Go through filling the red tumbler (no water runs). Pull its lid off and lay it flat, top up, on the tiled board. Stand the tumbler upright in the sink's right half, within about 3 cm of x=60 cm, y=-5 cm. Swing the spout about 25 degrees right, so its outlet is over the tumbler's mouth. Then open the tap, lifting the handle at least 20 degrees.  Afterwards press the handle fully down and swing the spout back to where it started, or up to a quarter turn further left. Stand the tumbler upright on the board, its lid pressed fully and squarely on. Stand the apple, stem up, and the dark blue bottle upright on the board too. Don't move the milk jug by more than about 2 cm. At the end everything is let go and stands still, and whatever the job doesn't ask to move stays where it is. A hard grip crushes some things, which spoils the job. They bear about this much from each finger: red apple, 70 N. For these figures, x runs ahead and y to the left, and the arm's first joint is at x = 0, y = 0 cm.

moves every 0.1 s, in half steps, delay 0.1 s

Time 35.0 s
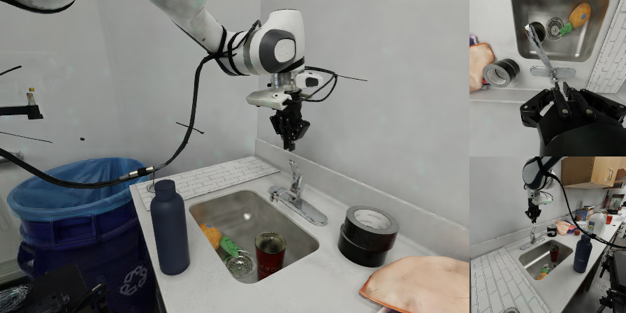C522 R538556412513599510444499583017e443466325

R546570526
R517570510
R494560495
R473538484
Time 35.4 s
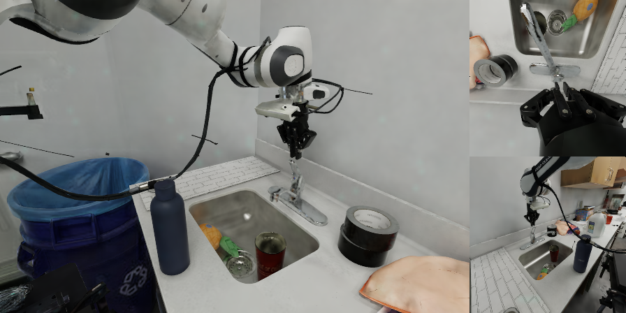C522 R543565414512599508444500583017e448474329

R456524472
R443520459
R428520448
R425520445
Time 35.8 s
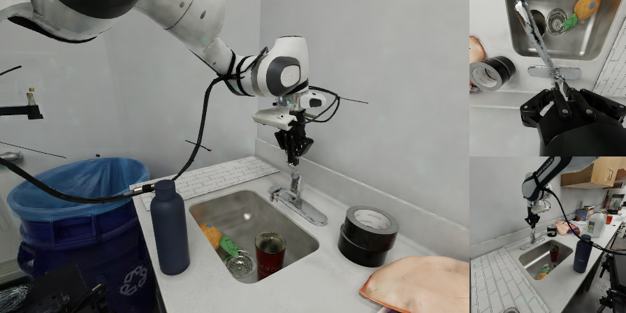C522 R541569414513599509444500583017e448473329

R425520443
R434518448
R444516453
R457516460
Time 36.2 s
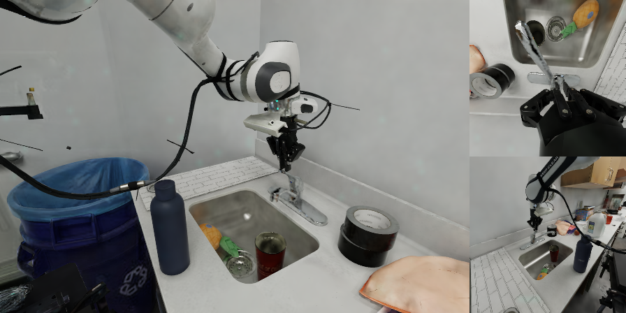C522 R534572410512599509443499582017e444468326

R467516467
R474512472
R478508474
R478508474
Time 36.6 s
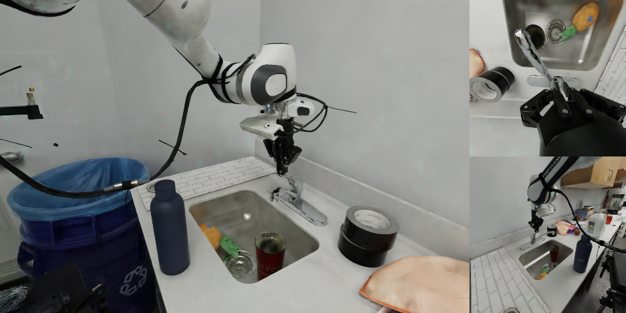C522 R532573409512599510443499582017e443466326

R478508474
R480510474
R484510477
R488512477
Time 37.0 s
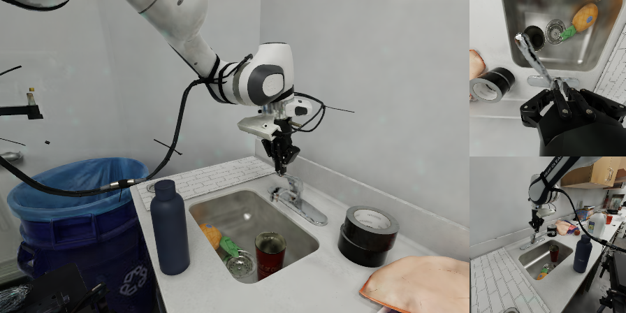C522 R531573408513599511443499582017e442465325

R492514481
R495516488
R499516492
R500514498
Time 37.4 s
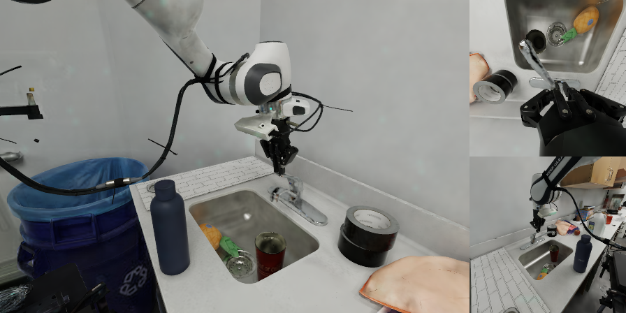C522 R530572406514599509444500583017e440463323

R502514500
R504514500
R504514502
R504514502
R504514502
R504514500
R504514502
R504514502
R504514502
R502498500
R500480500
R507464491
R516446483
R540432453
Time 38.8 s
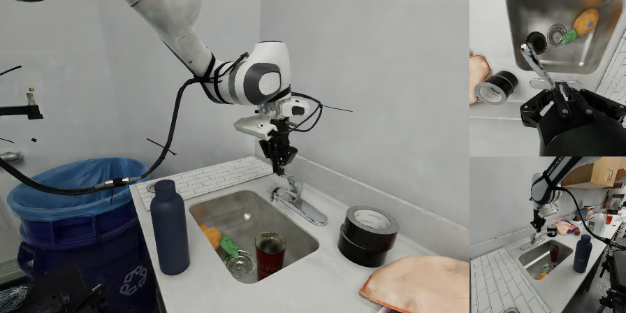C522 R529572404513599508444500583017e440462323

R559424427
R566444391
R564466365
R535502371502494500500
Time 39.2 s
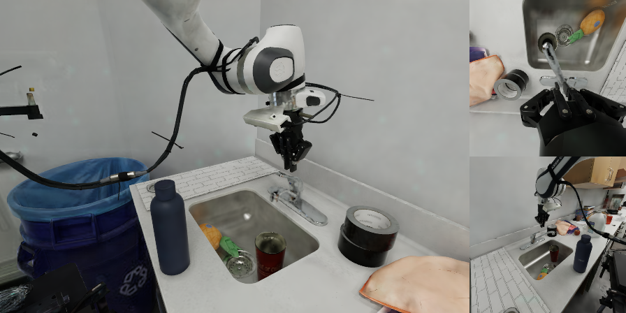C522 R537565393514599507446502584017e440459318

R508528390504494500500
R484550434506492499500
R473562469506492499500
R480554496506494499500
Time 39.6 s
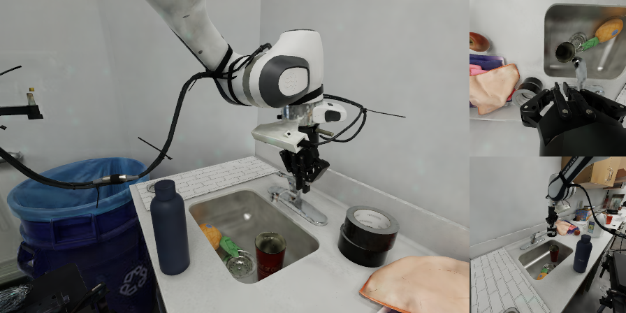C522 R538572374513599505446503584017e440456312

R493542511508494499500
R493518530508494499500
R490504541508496499500
R471494554508496499500
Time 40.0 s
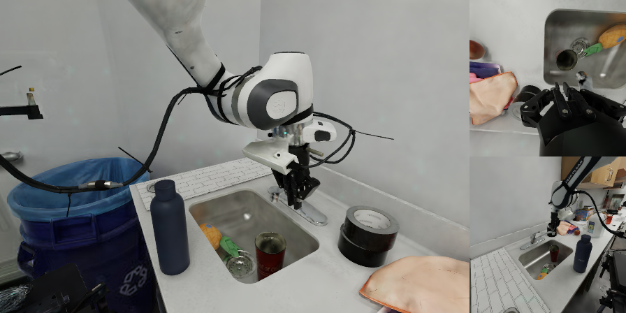C522 R533580372513599505445503583017e440456312

R452488562508498499500
R433486572508500499500
R421480579508500499500
R422480584506500499500
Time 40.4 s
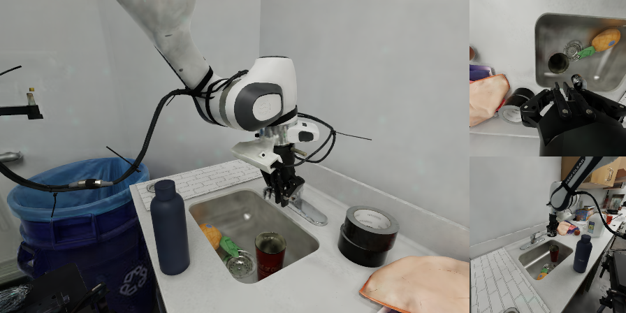C522 R525581379512599506444502583017e437455314

R428482584506500497500
R445482579
R459484575
R481484553
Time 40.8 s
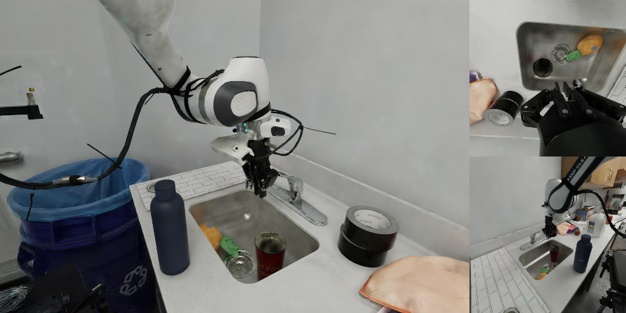C522 R513581389512599507444501583017e433454315

R501484534
R514482523
R516482520
R516482520
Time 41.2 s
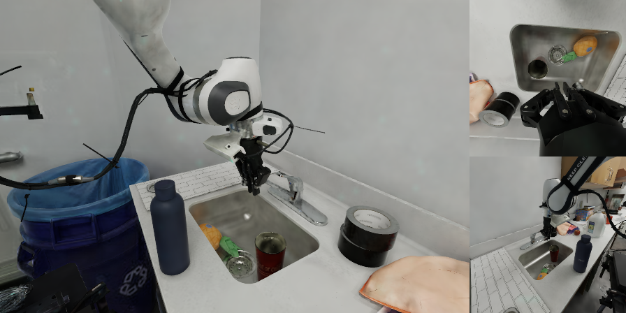C522 R510581391512599507444501583017e431454316

R516482520
R516482520
R516482520
R516482520
R515486517
R511490513
R505496508
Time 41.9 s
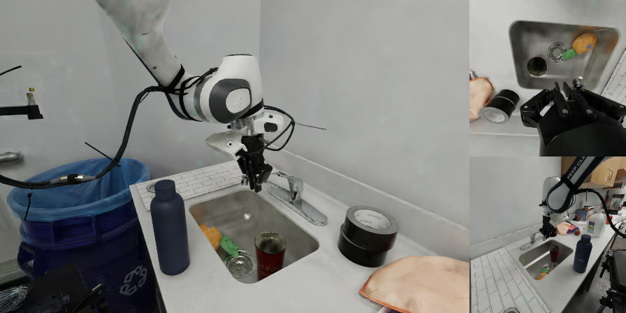C522 R511579393514599509444500583017e432453315

R501500506
R500504502
R500504502
R500504500
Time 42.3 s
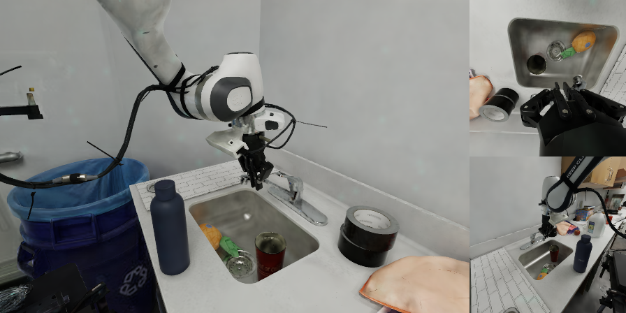C522 R512578394514599510444500583017e432454315

R500504500
R500504500
R500504500
R500504500
R500504500
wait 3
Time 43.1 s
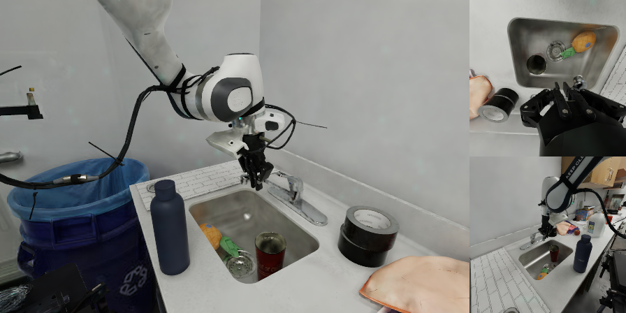C522 R512579394514599509444500583017e432454316

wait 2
R506490476498496500500
R514480457496492500500
R521494416490470499500
R524508382486450499500
R511546380482432500521
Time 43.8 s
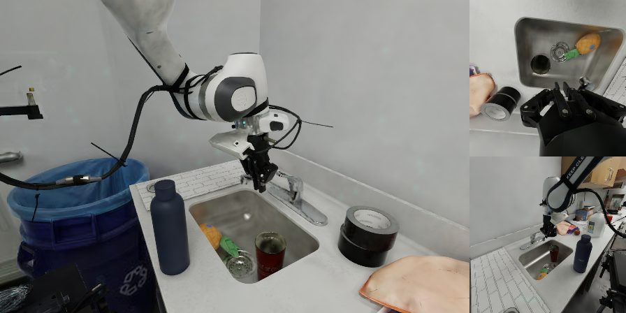C522 R515579389513599507439503579017e433454315

R493578393480422500521
R475608444480418500518
R465630491482418500508
R470624517488434501500
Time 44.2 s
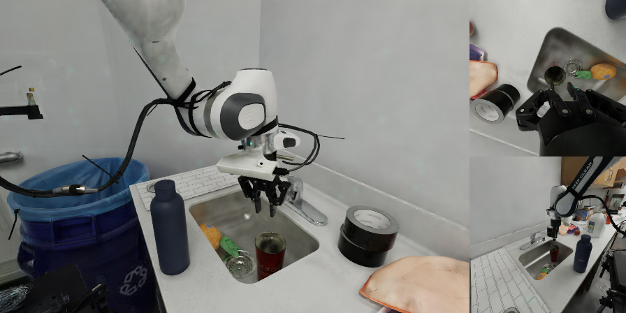C522 R515590375511599499415510552039e437455314

R480612524492452499500
R498570518498470498500
R511534511500482498500
R515508507502488496500
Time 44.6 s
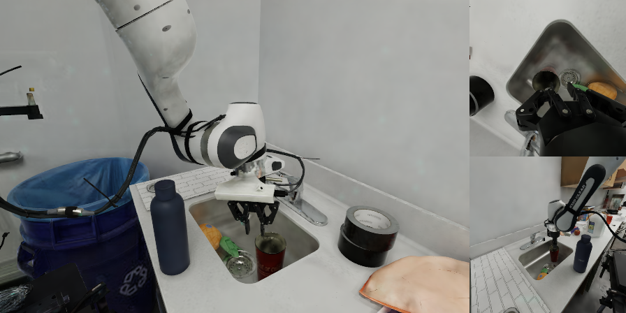C522 R510606377509599495405510531039e441461320

R516496505504492496500
R512494503504494496500
R508496501504494498500
R506498501
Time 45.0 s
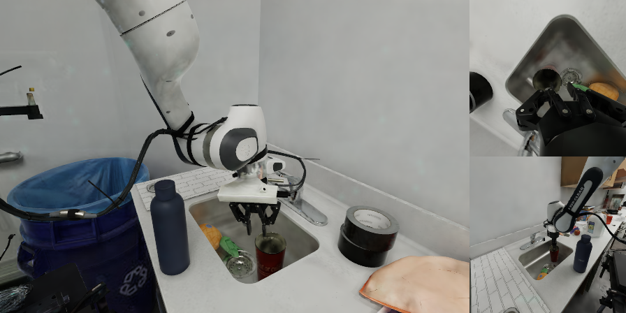C522 R511606378510599496405511528039e442463321

hold
hold
R496500500
R494502499
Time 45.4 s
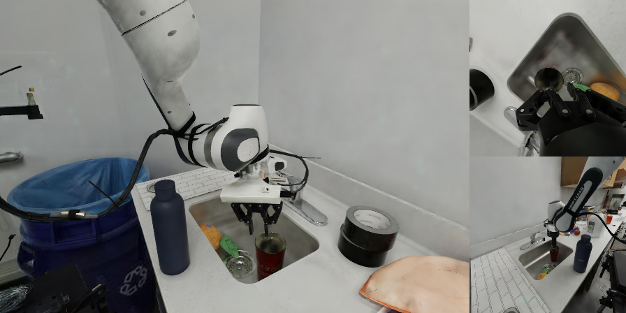C522 R512606378511599497404511527039e443463321

R494502497
R494502497
R496500498
hold
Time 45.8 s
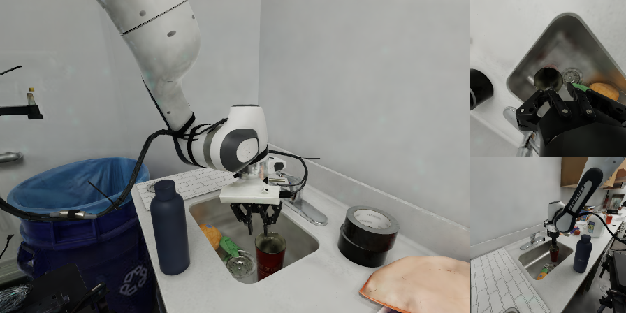C522 R512606378511599497404511526039e443463321

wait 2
R496526502
R492552503
R492572505
R495582506
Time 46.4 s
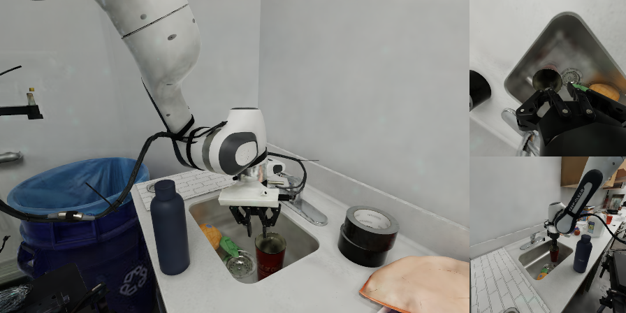C522 R511609378511599498404511526039e443464322

R501570506
R507554509
R511528511
R513510513
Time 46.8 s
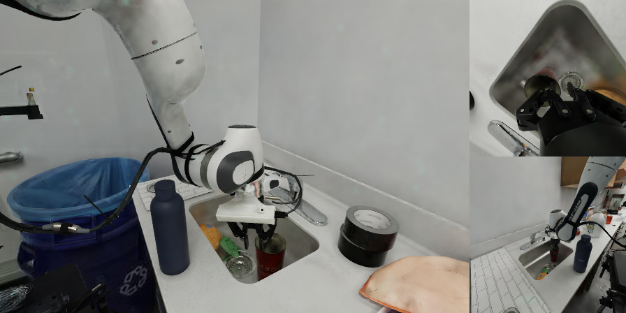C522 R509618377510599497404510525039e446468325

R513502513500504498461
R511502511500504498461
R509502509500504498465
R509504509498504498475
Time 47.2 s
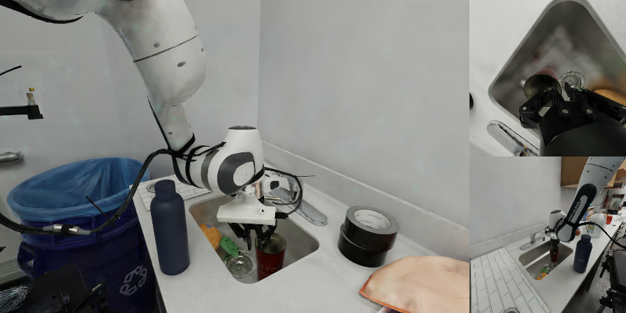C522 R510619377510599498404511525020e446469326

R507504509498504500485
R507504507498504500495
R504506504498502500495
R502506502498502500495
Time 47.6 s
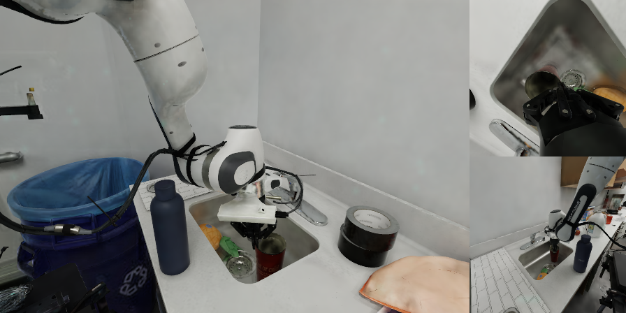C522 R511618378511599498404511527005e446469326

R500482500
R500456498
R498408498
R498360496
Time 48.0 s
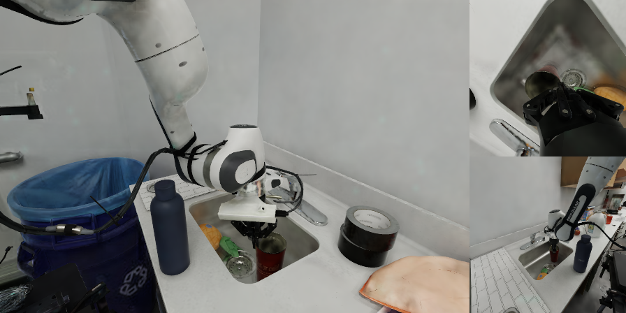C522 R511618379511599498404511528005e446468325

R473324488
R446304477
R398320471
R360342466
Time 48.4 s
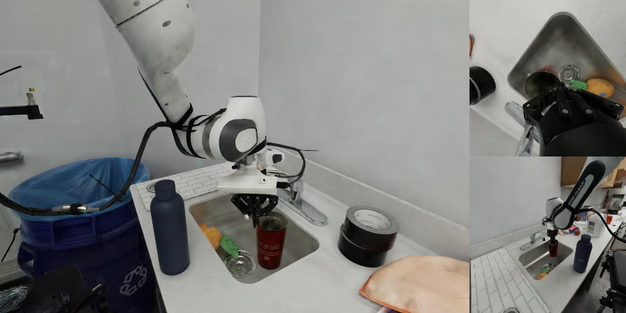C522 R510599381510599498405511528005e439459319

R339366480
R332382493
R338390516
R349392533
